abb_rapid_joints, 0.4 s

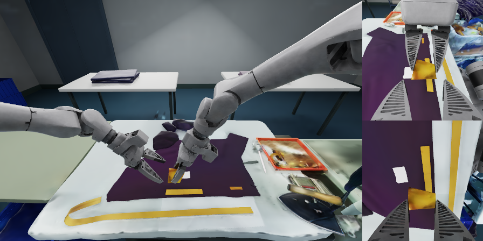R joints 65 -19 -134 -104 -88 28 -15, 456 61 111, 4 38 -92, -100 9 0, 64. L joints -60 64 142 -101 -54 -4 -45, 459 123 126, 0 -68 -74, -100 0 1, 92. Base. Camera 51 23 647, 84 2 -54, 2 -100 -1
T_ROB_R: MoveAbsJ [65.3,-19.3,-134.3,-103.9,-87.9,27.6,-14.7], vmax, fine, tool0;
T_ROB_R: g_MoveTo 63.6;
T_ROB_L: MoveAbsJ [-60.0,64.3,142.1,-100.6,-54.3,-3.8,-44.9], vmax, fine, tool0;
T_ROB_L: g_MoveTo 92.3;
Set_base [0.0,0.0,0.0];

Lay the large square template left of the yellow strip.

T_ROB_R: g_MoveTo 60.6;
T_ROB_L: MoveAbsJ [-56.4,62.6,141.5,-100.2,-54.7,-5.5,-40.9], vmax, fine, tool0;
T_ROB_L: g_MoveTo 93.3;
